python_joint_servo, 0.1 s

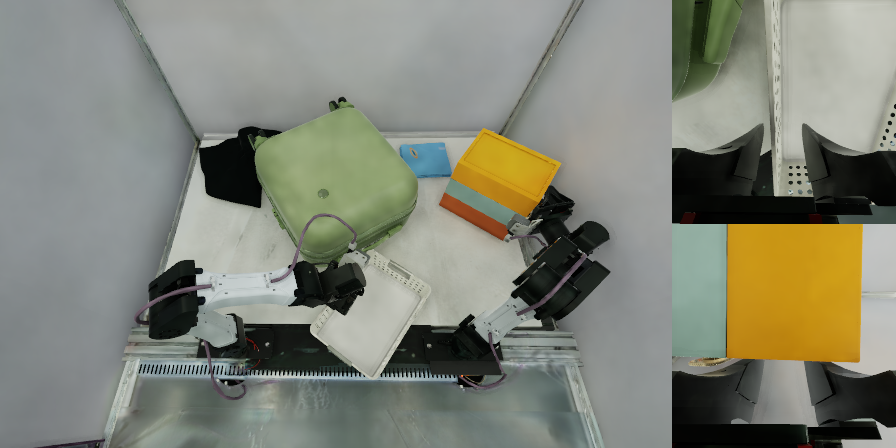R joints -52 98 40 50 -64 -97, 368 -540 178, 97 23 -6, 6 -1 100, 49. L joints -73 83 53 -34 -17 -34, 115 20 75, 39 -30 -87, -58 -81 2, 50. Camera -161 2 956, 49 3 -87, 1 -100 -3
right.servo_j([-0.904, 1.711, 0.690, 0.867, -1.111, -1.699])
right.gripper.move(0.049)
left.servo_j([-1.276, 1.455, 0.918, -0.602, -0.296, -0.592])
left.gripper.move(0.050)

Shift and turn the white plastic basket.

right.servo_j([-0.892, 1.713, 0.721, 0.869, -1.102, -1.675])
left.servo_j([-1.265, 1.467, 0.882, -0.586, -0.284, -0.576])
